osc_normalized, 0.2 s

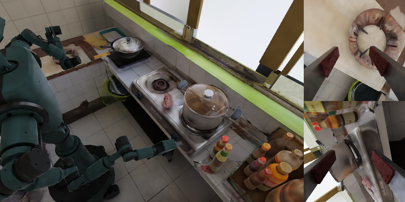R 543 -393 165, 89 1 -46, -44 32 -84, 56. L 92 844 141, -11 41 -91, 72 66 21, 48. Camera 252 -697 963, 30 59 -75, 89 -46 -1

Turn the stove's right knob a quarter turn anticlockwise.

[-0.050, 0.163, -0.139, 0.550, 0.034, -0.231, -0.30, 0.000, 0.000, 0.000, 0.000, 0.000, 0.000, -0.11]
